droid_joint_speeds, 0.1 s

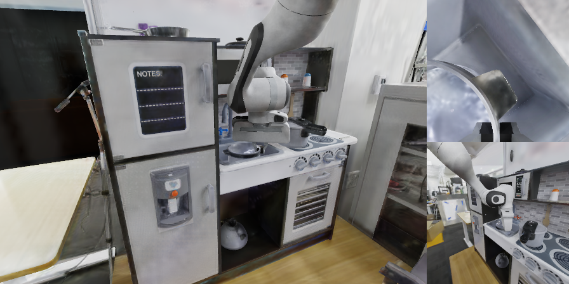R joints 2 44 -20 -98 20 137 65, 638 -178 8, -3 0 -100, -74 -68 2, 5. Camera 120 332 290, 81 -49 -33, -52 -85 -3

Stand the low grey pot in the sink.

[-0.02, 0.05, 0.03, -0.02, 0.02, 0.08, -0.02, 1.00]
